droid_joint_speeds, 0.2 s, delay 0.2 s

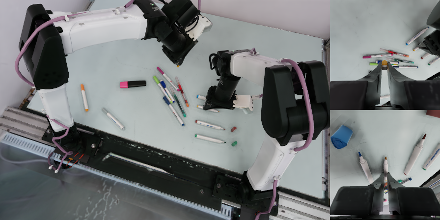R joints 26 114 71 -58 -3 115, 267 -127 16, -19 -3 -98, -98 -2 19, 8. L joints -40 110 92 -40 0 0, 352 15 145, 41 -35 -84, -64 -77 1, 13. Camera -80 -67 712, 38 12 -92, 30 -96 0

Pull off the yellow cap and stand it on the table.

[-0.01, 0.00, 0.00, 0.01, -0.01, 0.00, 1.00, 0.00, 0.00, 0.00, 0.00, 0.00, 0.00, 1.00]
